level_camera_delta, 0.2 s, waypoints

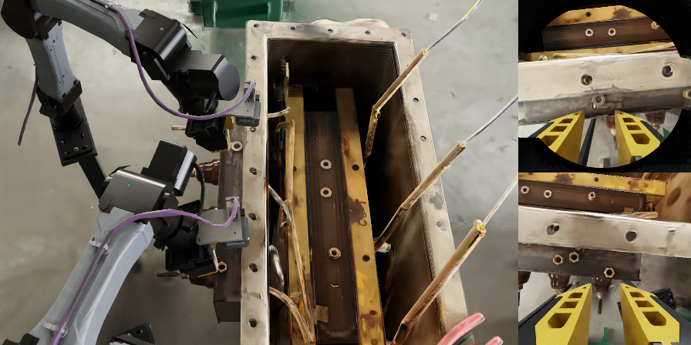R -79 832 343, 42 91 2, 9 -2 -100, 31. L -61 845 586, 41 91 -4, -10 0 -100, 37. Camera 1702, 0 86 51, 100 0 0

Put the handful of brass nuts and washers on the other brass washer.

R503502492502502496501 L499491504500497494501
